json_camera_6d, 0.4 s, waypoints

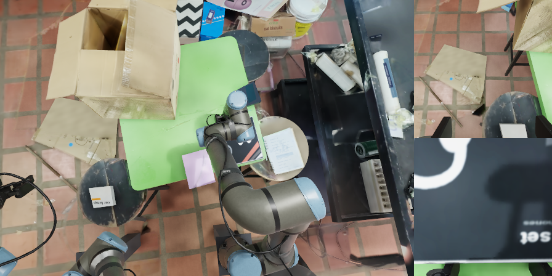R 103 -87 1279, -4 21 98, -97 21 -9, 74. L -571 125 774, -10 -28 96, 99 -11 7, 87. Camera 1270, 5 -21 -98
{"right": {"position": [0.103, -0.087, 1.279], "rotation": [0.228, 0.954, -0.194, -0.973, 0.215, -0.089], "gripper": 0.074}, "left": {"position": [-0.571, 0.125, 0.774], "rotation": [-0.088, -0.954, -0.286, 0.991, -0.112, 0.070], "gripper": 0.087}}

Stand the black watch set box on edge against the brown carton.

{"right": {"position": [0.109, -0.061, 1.273], "rotation": [0.227, 0.955, -0.192, -0.973, 0.214, -0.089], "gripper": 0.075}, "left": {"position": [-0.571, 0.125, 0.774], "rotation": [-0.088, -0.954, -0.286, 0.991, -0.112, 0.070], "gripper": 0.087}}
